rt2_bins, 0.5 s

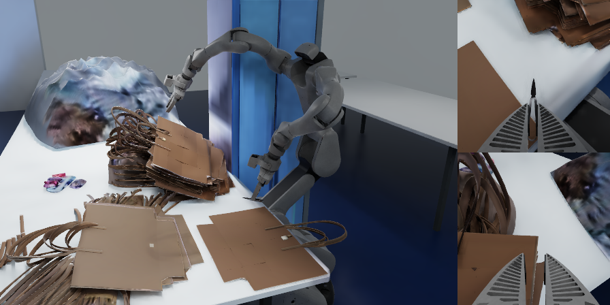R 556 -579 361, 35 -48 -81, -25 -88 41, 33. L 302 97 60, 24 -28 -93, -64 -76 6, 13. Camera 1016 1682 920, -32 -88 -34, -94 35 0

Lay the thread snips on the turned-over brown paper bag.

0 128 128 128 128 128 128 181 153 177 128 128 128 128 255
